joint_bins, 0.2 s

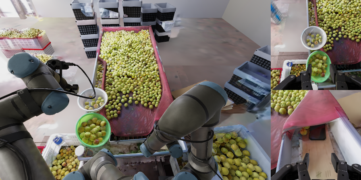R joints -53 -113 -147 -155 -60 216, 391 -292 86, 71 -12 -69, -16 -99 1, 54. L joints -46 -54 -110 -86 72 40, 372 308 577, 48 -1 -88, 0 -100 1, 45. Camera -81 -9 1083, 68 -2 -73, 0 -100 2

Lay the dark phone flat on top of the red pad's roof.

120 103 134 165 131 114 158 128 128 128 128 128 128 130
